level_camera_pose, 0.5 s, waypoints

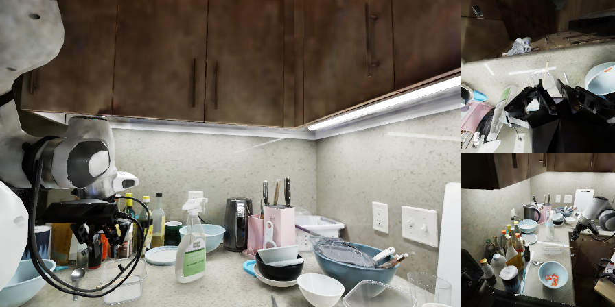R -317 221 591, -2 95 32, -100 0 -6, 41. Camera 383, 0 -7 100, 100 -3 0
R421555398498595532400500494041

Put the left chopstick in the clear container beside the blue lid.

R421555397498595532400500494042
